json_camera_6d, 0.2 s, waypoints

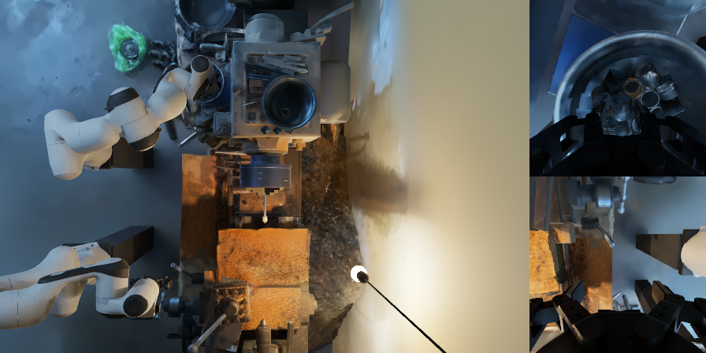R -418 388 1662, -8 -1 100, -100 -2 -8, 85. L -264 -444 2060, -3 0 100, -92 40 -3, 36. Camera 1981, 3 0 -100
{"right": {"position": [-0.418, 0.388, 1.662], "rotation": [-0.017, 1.000, 0.009, -0.997, -0.016, -0.077], "gripper": 0.085}, "left": {"position": [-0.264, -0.444, 2.060], "rotation": [0.397, 0.918, 0.017, -0.917, 0.397, -0.030], "gripper": 0.036}}

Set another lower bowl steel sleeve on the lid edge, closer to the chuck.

{"right": {"position": [-0.418, 0.388, 1.662], "rotation": [-0.017, 1.000, 0.009, -0.997, -0.016, -0.077], "gripper": 0.085}, "left": {"position": [-0.265, -0.443, 2.058], "rotation": [0.398, 0.917, 0.016, -0.917, 0.398, -0.032], "gripper": 0.000}}
